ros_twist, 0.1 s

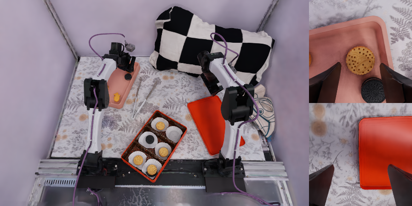R 413 -281 122, 14 -48 -87, -95 -30 1, 89. L 619 200 54, 59 -34 -73, -49 -87 1, 61. Camera -180 6 971, 50 2 -86, 1 -100 -2

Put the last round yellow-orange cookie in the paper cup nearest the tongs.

right_twist: {linear: {x: 0.000, y: 0.000, z: 0.000}, angular: {x: 0.00, y: 0.00, z: 0.00}}
right_gripper: {position: 0.089}
left_twist: {linear: {x: 0.005, y: 0.000, z: -0.016}, angular: {x: 0.00, y: 0.00, z: 0.00}}
left_gripper: {position: 0.062}
